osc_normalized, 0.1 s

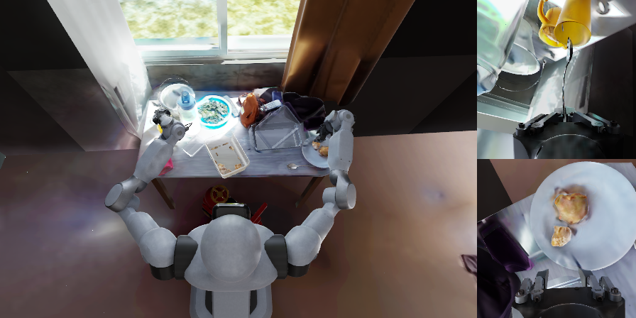R 674 -485 123, 30 9 -95, -90 36 -25, 49. L 748 386 266, 74 49 -46, -62 75 -21, 4. Camera -119 0 1317, 48 -3 -88, -2 -100 2

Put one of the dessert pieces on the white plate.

[-0.027, 0.085, 0.011, -0.029, 0.003, 0.072, -0.14, -0.001, -0.001, -0.081, 0.000, 0.000, 0.000, 1.00]
